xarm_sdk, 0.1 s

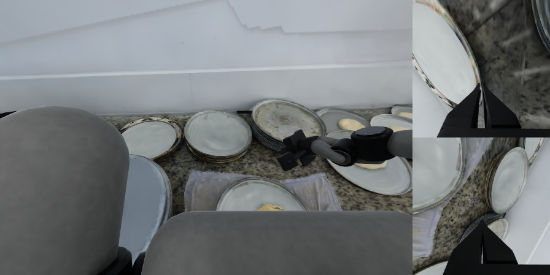R 420 -207 168, 49 36 -79, 63 47 61, 0. L 474 441 45, 37 -18 -91, -82 40 -41, 6. Base. Camera 63 60 609, 70 0 -72, 0 -100 -1
right.set_servo_cartesian([420.4, -207.2, 168.3, 142.3, 0.2, 126.6])
right.set_gripper_position(0)
left.set_servo_cartesian([474.0, 441.4, 44.9, -156.1, 0.1, -115.9])
left.set_gripper_position(54)
base.move(0.0, 0.0, 0.0)

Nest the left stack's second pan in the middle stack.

right.set_servo_cartesian([420.4, -207.2, 168.3, 142.4, 0.2, 126.5])
left.set_servo_cartesian([473.8, 441.4, 51.1, -155.0, 0.2, -115.9])
left.set_gripper_position(0)
